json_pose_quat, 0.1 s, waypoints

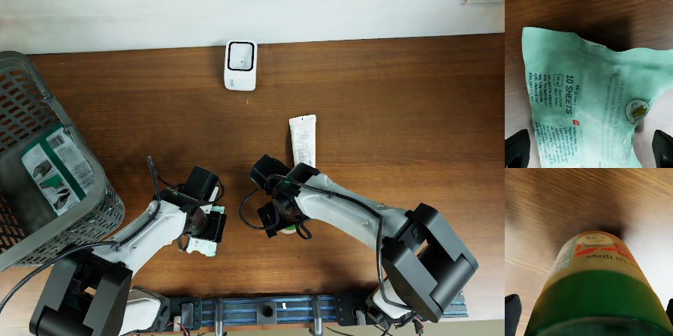R 206 -59 59, -1 -1 -100, 38 -92 0, 93. L 196 151 19, 3 -6 -100, -22 -97 5, 82. Camera 21 16 906, 35 1 -94, -3 -100 -2
{"right": {"position": [0.206, -0.059, 0.059], "rotation": [0.004, 0.981, 0.196, -0.007], "gripper": 0.093}, "left": {"position": [0.196, 0.151, 0.019], "rotation": [0.029, 0.993, -0.112, 0.016], "gripper": 0.082}}

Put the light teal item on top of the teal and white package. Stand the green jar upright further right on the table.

{"right": {"position": [0.206, -0.060, 0.058], "rotation": [0.003, 0.981, 0.196, -0.007]}, "left": {"position": [0.196, 0.151, 0.018], "rotation": [0.030, 0.993, -0.114, 0.014]}}
